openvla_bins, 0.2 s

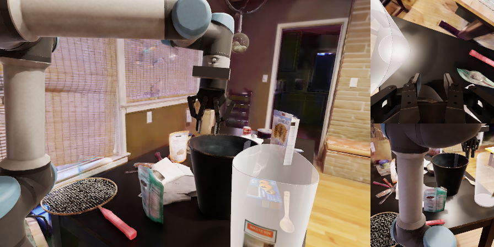R 63 13 598, -12 99 8, -97 -13 23, 36. Camera 523, 3 -97 -22

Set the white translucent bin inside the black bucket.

144 139 116 135 138 122 107
